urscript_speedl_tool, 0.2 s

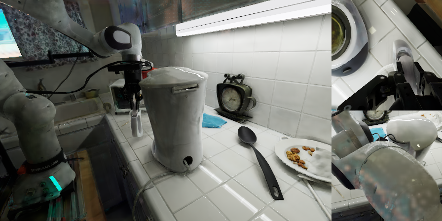R -163 243 679, -6 95 -29, -98 1 21, 22. Camera 403, -4 37 93, 100 10 0

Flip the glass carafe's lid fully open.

speedl(in_tool([0.023, 0.001, -0.003, -0.01, -0.87, 0.01]), a=5)
rq_move(254)
